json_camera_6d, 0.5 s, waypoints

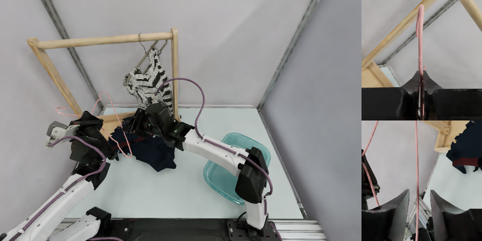R -213 35 660, -81 -17 56, 49 31 81, 33. L -358 -22 602, -69 -66 29, 57 -75 -35, 3. Camera 825, 0 -67 -74
{"right": {"position": [-0.213, 0.035, 0.660], "rotation": [0.307, -0.937, 0.168, 0.492, 0.308, 0.814], "gripper": 0.033}, "left": {"position": [-0.358, -0.022, 0.602], "rotation": [-0.445, 0.081, -0.892, 0.567, -0.745, -0.351], "gripper": 0.003}}

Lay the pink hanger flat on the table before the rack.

{"right": {"position": [-0.245, 0.032, 0.678], "rotation": [0.284, -0.941, 0.182, 0.491, 0.306, 0.816], "gripper": 0.034}, "left": {"position": [-0.358, -0.022, 0.601], "rotation": [-0.445, 0.079, -0.892, 0.569, -0.744, -0.350], "gripper": 0.000}}
